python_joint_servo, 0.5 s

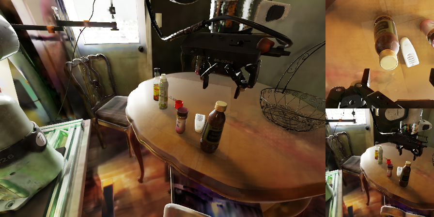R joints -21 -2 13 -137 15 148 -47, 542 -60 251, 23 10 -97, -43 90 -1, 88. Camera 257 -315 414, 31 78 -55, 93 -36 1
arm.servo_j([-0.366, -0.040, 0.225, -2.395, 0.270, 2.580, -0.813])
arm.gripper.move(0.088)

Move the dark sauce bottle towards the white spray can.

arm.servo_j([-0.377, -0.032, 0.214, -2.376, 0.251, 2.557, -0.767])
